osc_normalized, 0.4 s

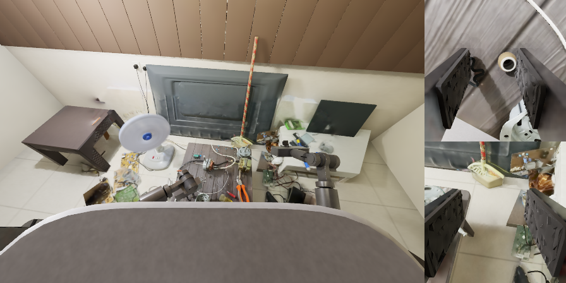R 599 -418 260, 71 2 -70, 2 -100 -1, 43. L 367 138 25, -1 0 -100, 50 -87 -1, 33. Base. Camera 60 -4 998, 62 0 -78, 0 -100 0

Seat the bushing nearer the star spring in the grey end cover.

[0.000, 0.000, 0.000, 0.000, 0.000, 0.000, 0.11, 0.015, -0.014, -0.016, -0.004, -0.006, 0.002, 0.32, 0.000, 0.000, 0.000]
